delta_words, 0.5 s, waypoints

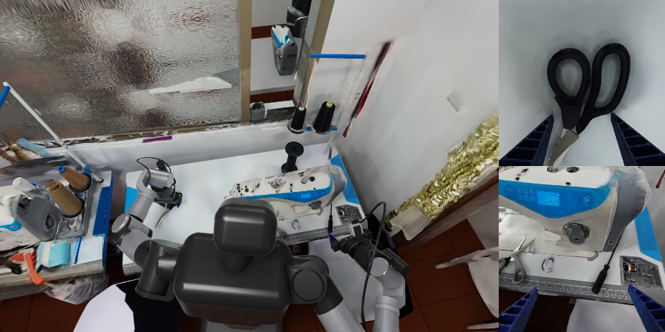R 394 1153 386, -26 57 78, 95 -1 32, 103. L -384 1356 579, 0 100 0, 100 0 -4, 68. Camera 1369, 1 86 52, 100 -1 0

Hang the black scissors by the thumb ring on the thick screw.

L left 2 away 3 cw 7 open 1
